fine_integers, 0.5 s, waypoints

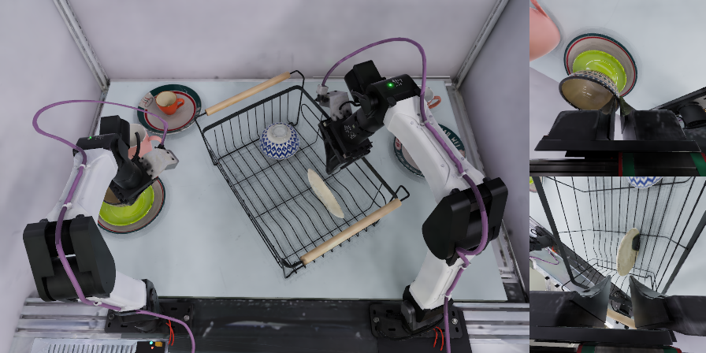R 302 -123 201, 9 44 -90, 53 -78 -33, 35. L 262 365 108, 18 -3 -98, -76 -64 -12, 6. Camera -176 13 958, 51 3 -86, 2 -100 -2
30204,-12265,20129,-26169,-7296,-2930,3521,26167,36501,10781,-27875,13015,-2756,609

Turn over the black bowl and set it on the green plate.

28718,-12689,19430,-26347,-7415,-1874,3430,25854,36875,11086,-27813,12992,-2563,0
